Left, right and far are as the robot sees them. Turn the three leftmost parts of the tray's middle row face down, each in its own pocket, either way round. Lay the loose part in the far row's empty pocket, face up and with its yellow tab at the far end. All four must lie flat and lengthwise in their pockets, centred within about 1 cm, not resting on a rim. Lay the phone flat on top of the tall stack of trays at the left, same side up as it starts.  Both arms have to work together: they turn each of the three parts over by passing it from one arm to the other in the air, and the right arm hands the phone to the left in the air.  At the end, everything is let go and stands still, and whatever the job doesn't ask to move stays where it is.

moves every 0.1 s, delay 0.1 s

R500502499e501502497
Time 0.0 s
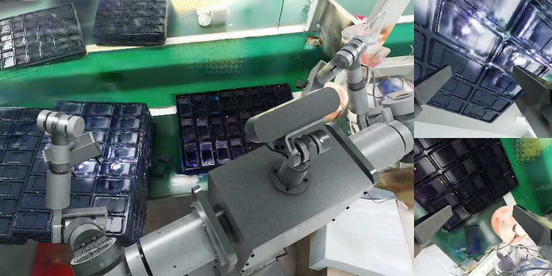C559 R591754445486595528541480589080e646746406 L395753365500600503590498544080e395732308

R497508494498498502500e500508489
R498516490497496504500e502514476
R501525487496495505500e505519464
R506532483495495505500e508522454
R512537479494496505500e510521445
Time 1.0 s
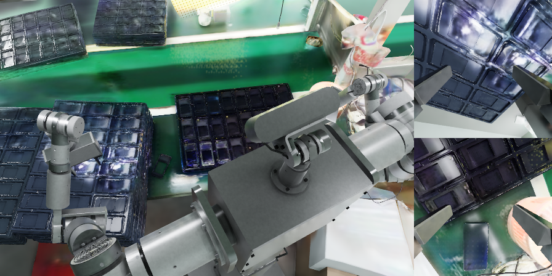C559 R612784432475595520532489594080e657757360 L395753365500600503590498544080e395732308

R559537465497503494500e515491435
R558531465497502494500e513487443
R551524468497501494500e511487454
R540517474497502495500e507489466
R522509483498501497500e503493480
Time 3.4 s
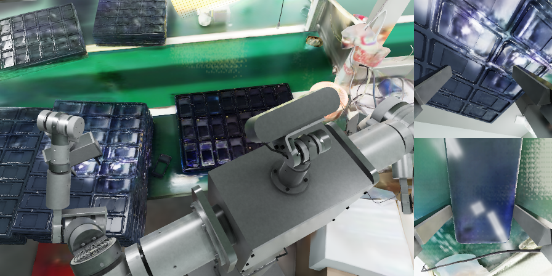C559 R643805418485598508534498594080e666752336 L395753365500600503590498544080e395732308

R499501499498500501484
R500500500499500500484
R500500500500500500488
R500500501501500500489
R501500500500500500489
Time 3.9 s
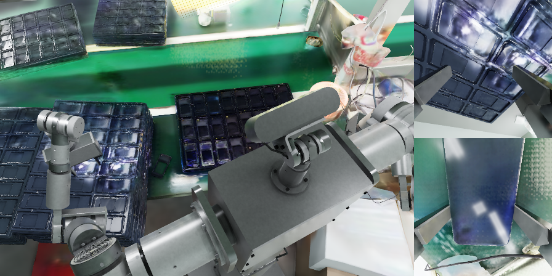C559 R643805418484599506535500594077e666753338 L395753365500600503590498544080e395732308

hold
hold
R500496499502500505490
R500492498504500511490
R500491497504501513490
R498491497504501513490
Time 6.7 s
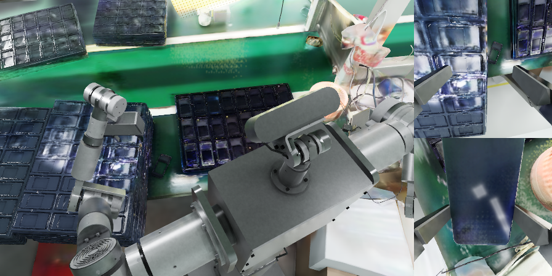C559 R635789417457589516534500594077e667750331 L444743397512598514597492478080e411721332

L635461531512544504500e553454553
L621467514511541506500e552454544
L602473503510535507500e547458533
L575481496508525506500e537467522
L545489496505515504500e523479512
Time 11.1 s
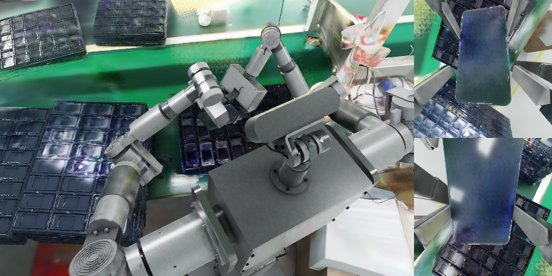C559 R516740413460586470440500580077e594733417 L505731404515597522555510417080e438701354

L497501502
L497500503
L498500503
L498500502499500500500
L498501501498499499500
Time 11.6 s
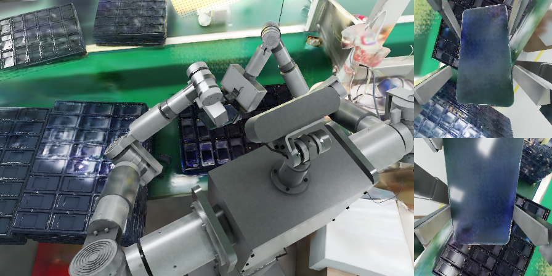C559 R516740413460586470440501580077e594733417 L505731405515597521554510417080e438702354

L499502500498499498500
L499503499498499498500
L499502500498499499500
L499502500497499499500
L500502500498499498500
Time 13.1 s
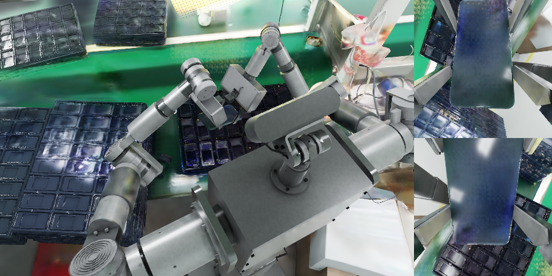C559 R516740413460587469440501580077e594733417 L504734404520597514558500419079e437703353

L500500500500500500489
L500500500500500500489
L500501500500500500489
hold
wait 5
R500500500500500500514
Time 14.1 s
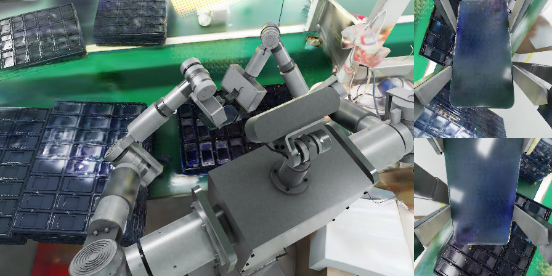C559 R516740413461587469440501580077e594733417 L504734404520597514558500419077e437704353

hold
hold
hold
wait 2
R500494500
R500488500
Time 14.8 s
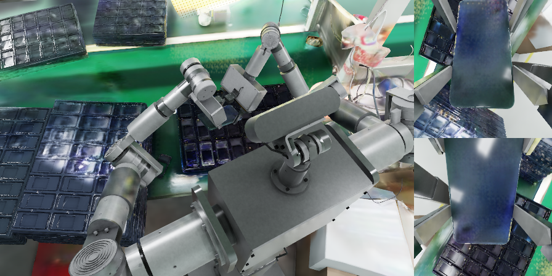C559 R516740413461587469440501580080e594733417 L504734404520597514558500419077e437704353

R500491500
R500491501
R501488501
R501487501500500500460
R500488501500500500460
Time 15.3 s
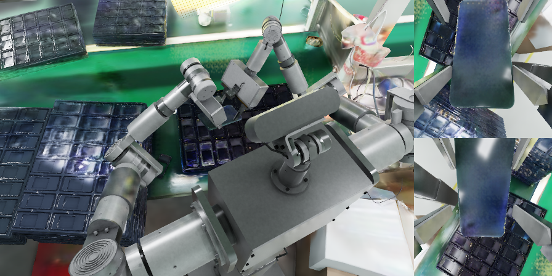C559 R517734413460587469440501580060e592730419 L504734404520597514558500419077e437704353

R500493501500500501462
R500498501500500501477
R500500501500501500492
hold
hold
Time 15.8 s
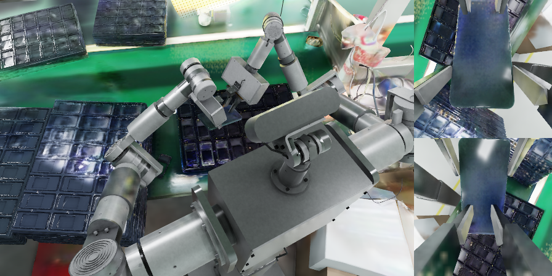C559 R517731413460586469440501580022e591729420 L504734404520597514558500419077e436705352

hold
L494503502499499498490e495504497
L479511508499495494490e480515489
L458523514500490489490e461529477
L434534518501486486490e446540462
L409541517502482486490e437545447
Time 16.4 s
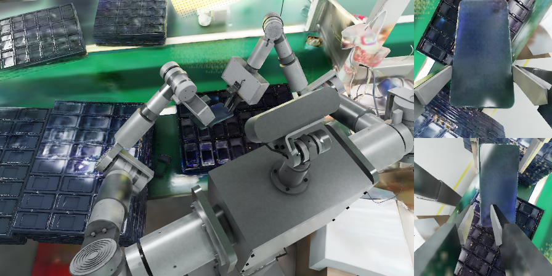C559 R517731413460586469440501580022e591729420 L493740409530594517565493424077e426712345

L389543511505479488490e434543434
L374541502507478492490e434537423
L368536490508479498490e441525420
L373526482509481502490e450515422
L387516476508484505490e459506430
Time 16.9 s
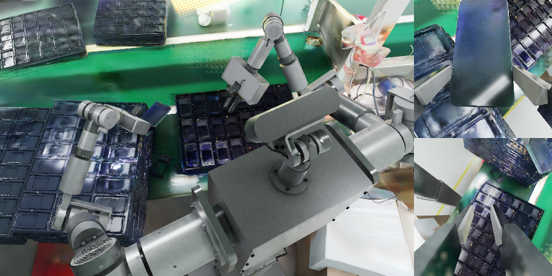C559 R517731413460586469440501580022e591729420 L434757412534584542586490449077e396729312

L412508476506488506490e471500446
L448504484503493505490e483498467
L480503492501497502490e493498487
L496501498
hold
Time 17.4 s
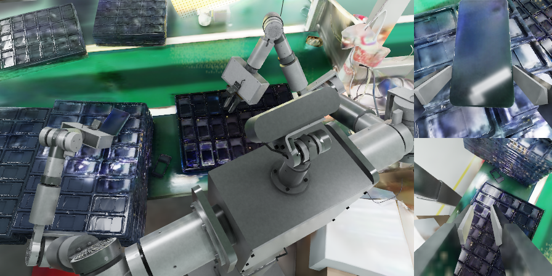C559 R517731413460586469440501580022e591729420 L403760404522582554593500462077e384731291

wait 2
L500504500
L500509500
L501511500
L501510500
L501507500
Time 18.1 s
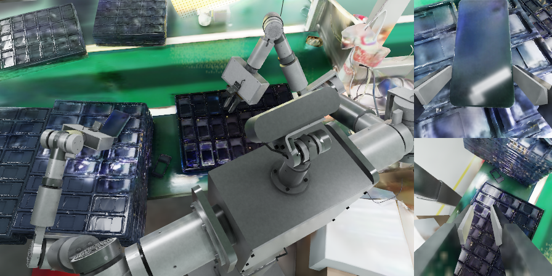C559 R517731413460586469440501580022e591729420 L403763404521582554593500462077e385732290

L501506499
L501505500
L500504500
L500502500499500500514
hold
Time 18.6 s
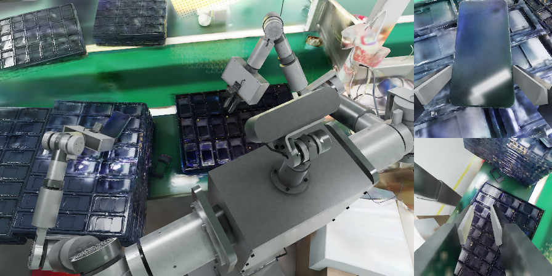C559 R517731413460586469440501580022e591729420 L403764405521581554593501463078e385732290

hold
hold
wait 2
L500495499
L500489499
L500491500
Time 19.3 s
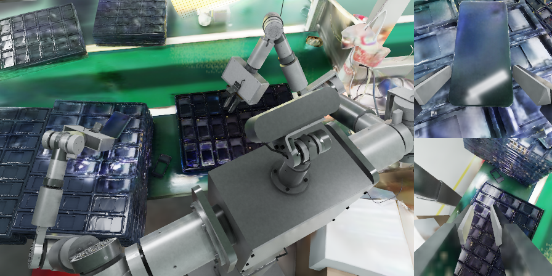C559 R517731413460586469440501580022e591729420 L403764404522582553593500463080e385732290

L499490501
L498488500
L499490500
L499489500
L499487500
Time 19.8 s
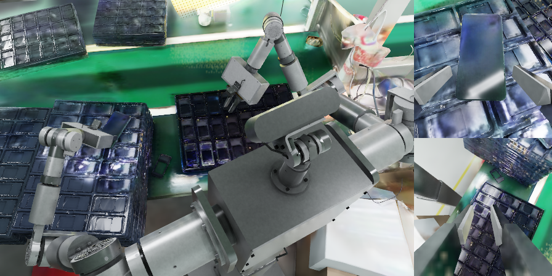C559 R517731413460586469440501580022e591729420 L403759404522582553593500462080e384730292

L499490501
L500490501
L500487500
L499490501
L499496501
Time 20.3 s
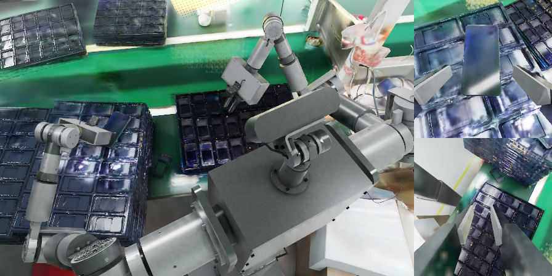C559 R517731413460586469440501580022e591729420 L403753404522582553593500462080e383728293

hold
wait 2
R496502499e499500499
R486508497499504499500e496502497
R474518495497509497500e494505493
R463527492496513497500e491507489
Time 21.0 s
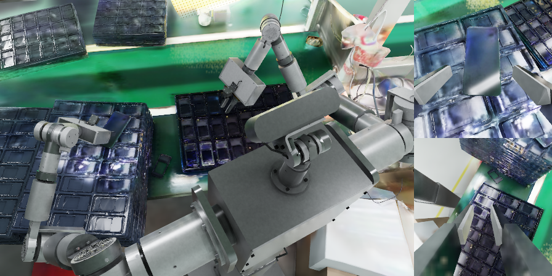C559 R511735413459586471447503585022e589730418 L403753404522582553593500462080e382727294

R455536489496516496500e489509485
R450544487497518496500e487510483
R447551485498519496500e486510481
R448556483499520496500e485510479
R449559481500520497500e485511477
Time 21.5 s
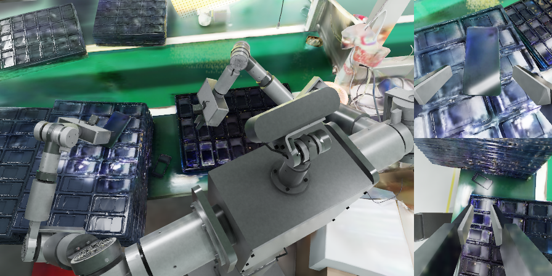C559 R483759408455588484483509598022e583734410 L403753404522582553593500462080e382727294

R453559479501518499500e486510477
R457558480503517501500e488510477
R462553480504515503500e488509477
R466547479504512504500e489507478
R471540479504509504500e489505480
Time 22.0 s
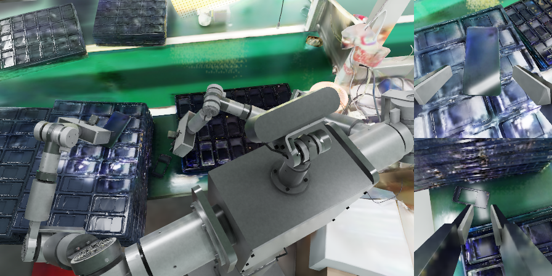C559 R461785401449586502513505599022e578739399 L403753404522582553593500462080e382727294

R476532480503507505500e491504483
R481524482503505505500e493504486
R487517487502503503500e495502489
R492509491501501502500e497501494
R497504496e499501498
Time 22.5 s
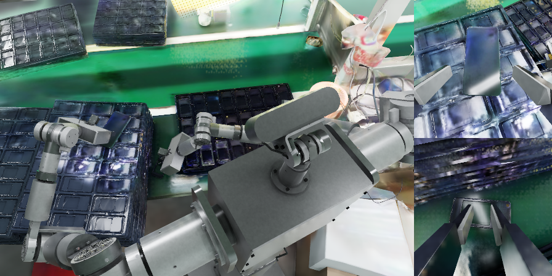C559 R450799393443581513525502597022e574741392 L403753404522582553593500462080e382727294

hold
hold
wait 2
R499504498500502500500e498501496
R496511495501506500500e494502487
R496513493501506500500e493502485
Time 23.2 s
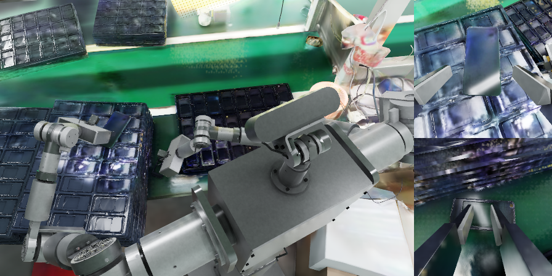C559 R450800393443581515528501596022e573741390 L403753404522582553593500462080e382727294

R498506493e496501492
R500501497
hold
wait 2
R500502500
R500504500
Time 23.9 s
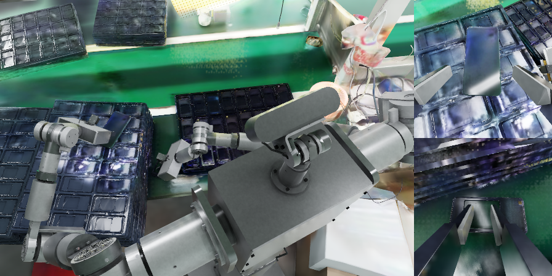C559 R449803391444581518531501595022e572742386 L403753404522582553593500462080e382727294

R500504500e500506485
R499504500500501500500e500507482
R500505497
R500504498
R500500500
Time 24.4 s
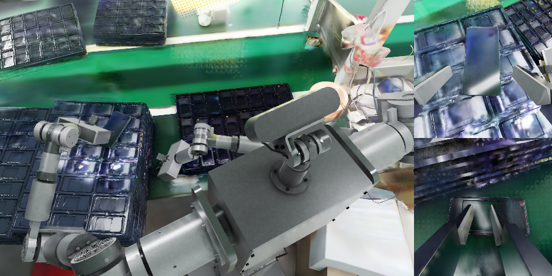C559 R449804391444580519532500595022e572743383 L403753404522582553593500462080e382727294

R500500500
R499495499
R500494500
R500498500
hold
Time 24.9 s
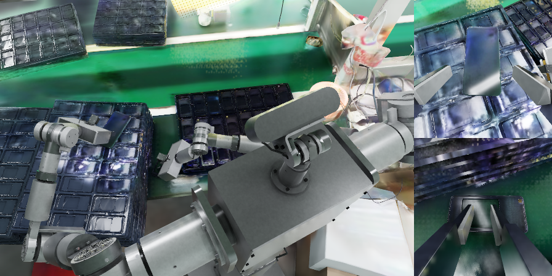C559 R450804391444581518532501595022e572743383 L403753404522582553593500462080e382727294

hold
R498501499501500500500
R496503497
R497502497500501500524
R499500499500501500524e499501494
R499500499500500500507
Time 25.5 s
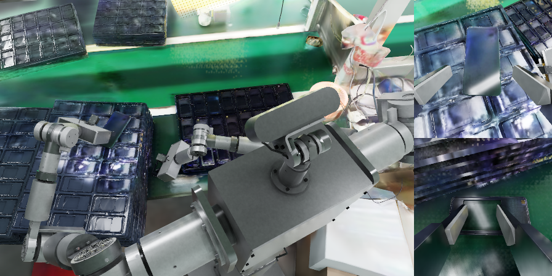C559 R448804392444580520533499594038e571743382 L403753404522582553593500462080e382727294

R500500499500500500507
R500500500500500500507
R501497500500500500507
R502495502500500500507
R502490502500500500507
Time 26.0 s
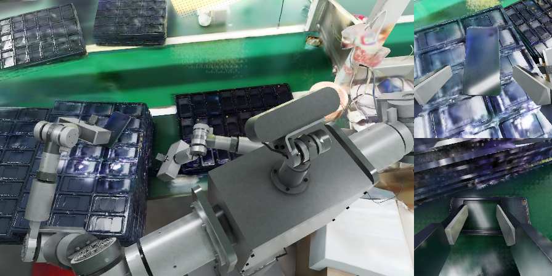C559 R448803391444581519532500595038e571743382 L403753404522582553593500462080e382727294

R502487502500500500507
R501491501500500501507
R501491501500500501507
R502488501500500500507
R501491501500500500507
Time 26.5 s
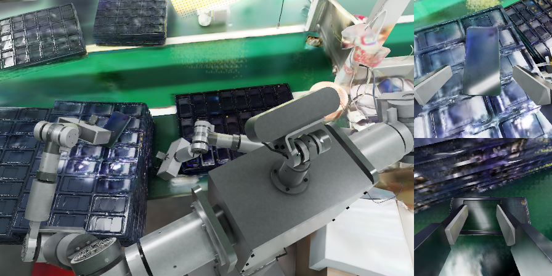C559 R450798390444581519532500595038e572743383 L403753404522582553593500462080e382727294

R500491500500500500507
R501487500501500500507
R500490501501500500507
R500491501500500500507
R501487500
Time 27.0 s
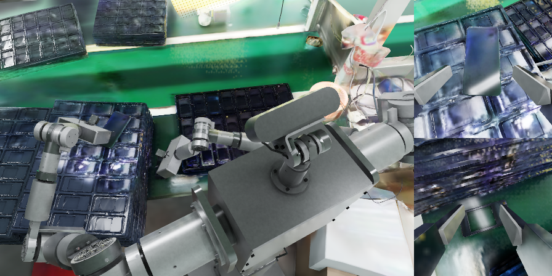C559 R450793390444581519532500595046e571742384 L403753404522582553593500462080e382727294

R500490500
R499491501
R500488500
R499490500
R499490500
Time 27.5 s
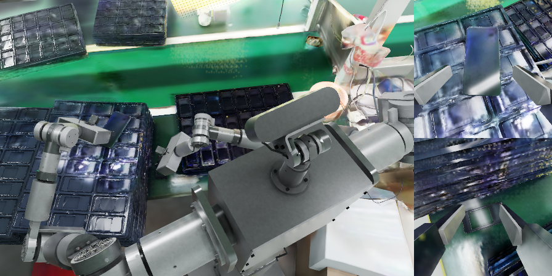C559 R450788391444581519532500595046e571741385 L403753404522582553593500462080e382727294

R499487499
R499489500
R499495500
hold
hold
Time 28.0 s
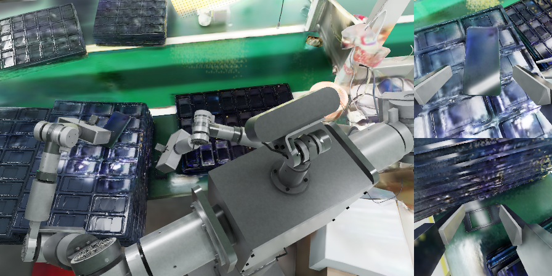C559 R450784391445581520533499595046e570740386 L403753404522582553593500462080e382727294

hold
R501506501500497500476
R502512500500495500476
R502512500500496500492
R502513501500495500500
R502514499500493500500
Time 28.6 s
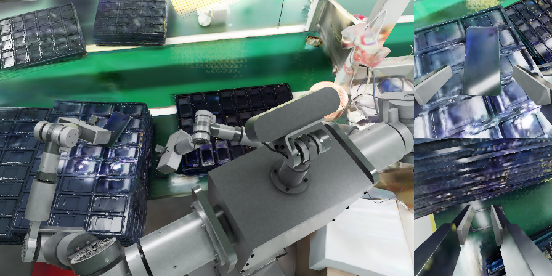C559 R450786390442580516526500597022e571741387 L403753404522582553593500462080e382727294

R502510500500496500500
R501508500500496500500
R501510499500494499500
R502509501500496499500
R501508500500497500500
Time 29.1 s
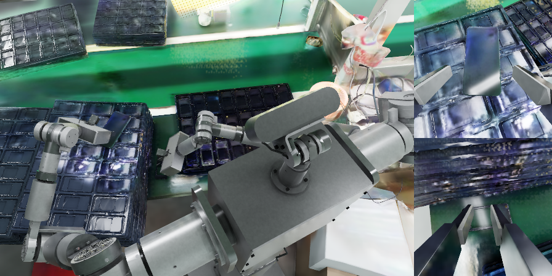C559 R450792389441580509515500599022e574742389 L403753404522582553593500462080e382727294

R500509499500496500500
R501509500500496500500
R501506500500497500500
R501505500500497500500
R500506500500497500500
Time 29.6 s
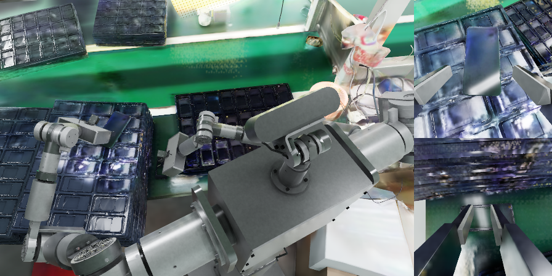C559 R450795389440580505508500600022e575743389 L403753404522582553593500462080e382727294

R501506501500497499500
R501505500500497499500
R500505500500498500500e501503494
R500503500e501504493
R500503498
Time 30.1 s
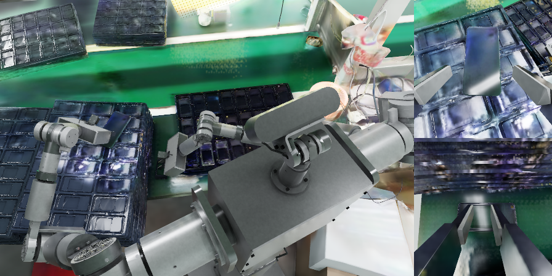C559 R451798389441580502504500600022e575743389 L403753404522582553593500462080e382727294

R500503499
R500503499
R500503500
R500503500
R500503499
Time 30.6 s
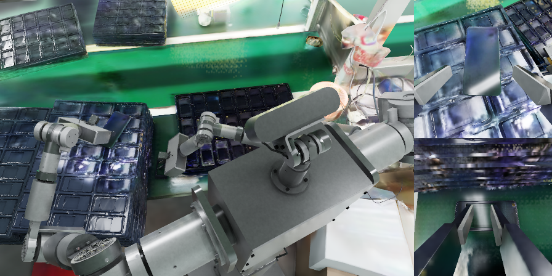C559 R451799390441580503505500600022e576744388 L403753404522582553593500462080e382727294

R500503499
R500503499
R500503499
R500503499
R500502499
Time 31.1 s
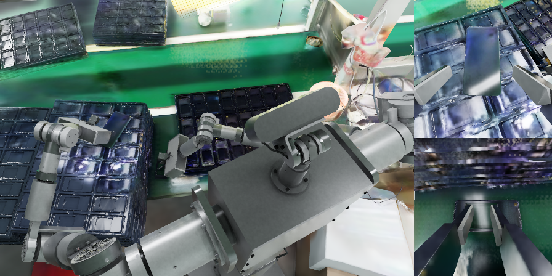C559 R451801389441580503505500600022e576744388 L403753404522582553593500462080e382727294

R500502499
R500503499
R500503499
hold
hold
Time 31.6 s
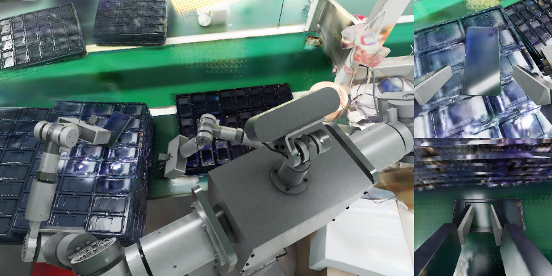C559 R451802389441580502505500600022e576744387 L403753404522582553593500462080e382727294

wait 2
R500503500
R500506500
R500507500
R500505499
R500503499
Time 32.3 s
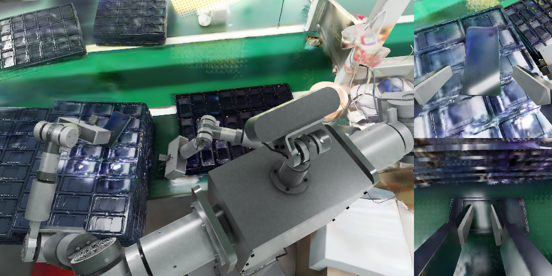C559 R451804389441581503505500600022e576744387 L403753404522582553593500462080e382727294

R500503500
R500502500
R500502500
R500502500500499500524
R500500500500500500524
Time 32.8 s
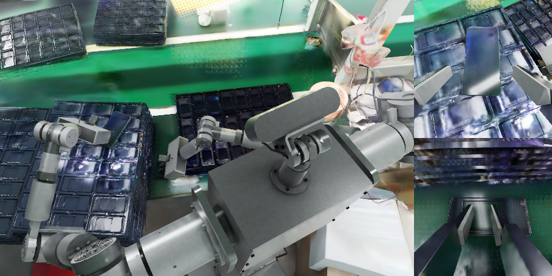C559 R450804389440580502504500600037e576744387 L403753404522582553593500462080e382727294

R500500500500500500507
R501502500500499500507
R500501500500500500507
R500501500500500500507
R500500500500500500507
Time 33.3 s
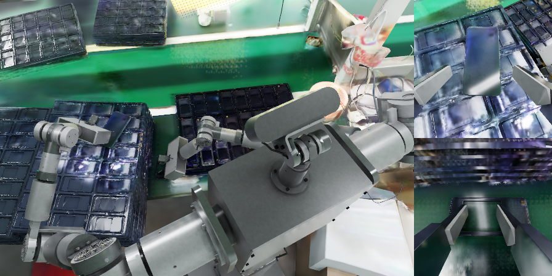C559 R450804389440580502503500600037e576744387 L403753404522582553593500462080e382727294

R501501500500500500507
R501501500500500500507
R500500500500500500507
R500500500500500500507
R500500500500500500507
R500497501500500500507
R500493502500500500507
R500488503500500500507
R500486504500500500507
R499491503500500500507
R499491502500500500507
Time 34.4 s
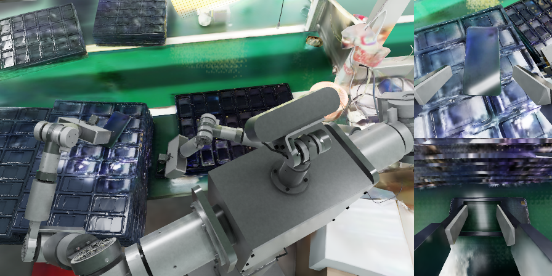C559 R451801389441581502503500600037e576744388 L403753404522582553593500462080e382727294

R500487501500500500507
R499485501500500501507
R499485501500500501507
R500491501500500500507
R499491501500500500507
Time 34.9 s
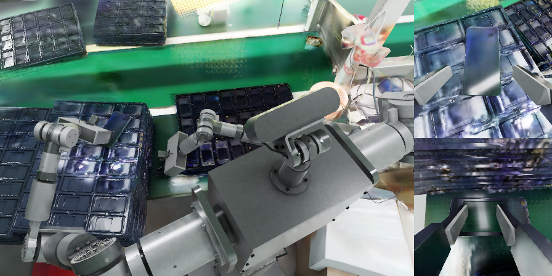C559 R451795389441581501503501600037e575743389 L403753404522582553593500462080e382727294

R499487501500500500507
R499490501501500501507
R499496501501500501507
R500500500500500500507
R500500500500500500507
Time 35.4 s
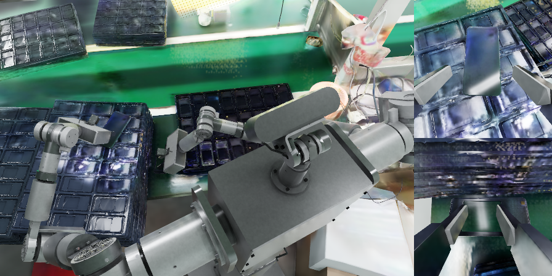C559 R450792389440580502503500600037e575742391 L403753404522582553593500462080e382727294

R500499500500500500507
R501499504500500500507e500500500
R503499514500500499507e502500501
R508498526500500499507e503501503
R513497538500500499507e507502505
R519498549500500498507e508502506
R524499556500500498507e510502507
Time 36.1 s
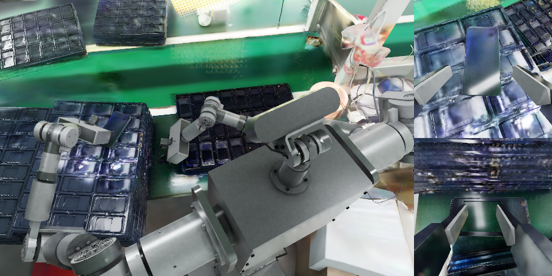C559 R454790402442581502501499600037e577742392 L403753404522582553593500462080e382727294

R530500560500500498507e512502508
R537501563499499498507e513502509
R542502563498498499507e514502510
R546502561498498501507e516502510
R549503557498498501507e517502510
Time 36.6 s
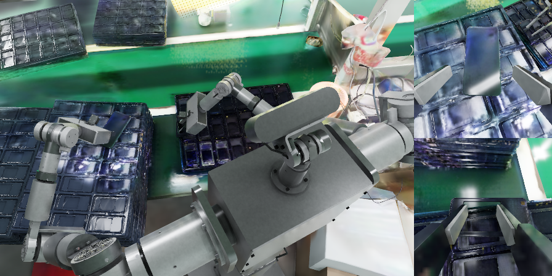C559 R475790437444583498495499600038e584743397 L403753404522582553593500462080e382727294

R550504552498498502507e516501511
R548502547499498503507e516501510
R546503540499498503507e515500509
R541502533499498503507e513500508
R534501525499499503507e511500507
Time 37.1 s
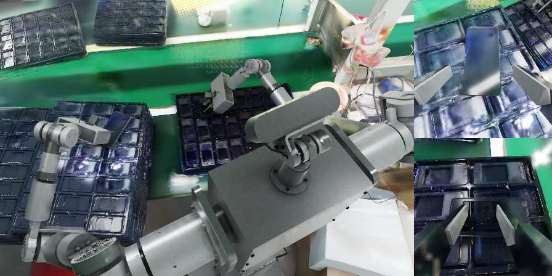C559 R499792460441580494489499599038e591744401 L403753404522582553593500462080e382727294

R524500517499499503507e509500505
R515501510500499502507e505500503
R506500504500500500507e502500501
R501500501500500500507
R500499501500500500507
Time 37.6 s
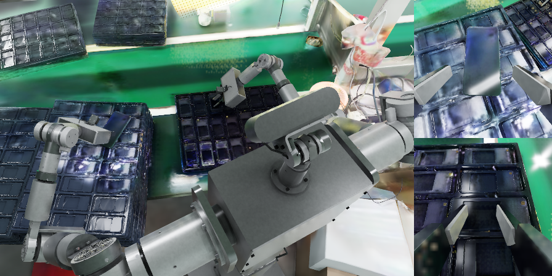C559 R506792465439579493488500599038e594743403 L403753404522582553593500462080e382727294

R500500500500500500507
R500500500500500500507
R500500499500500500507
R497502501500499500507e498498502
R494507504499499499507e494492508
R493507504499499499507e494491508
R496501502500499500507e497495505
R499500500500499500507
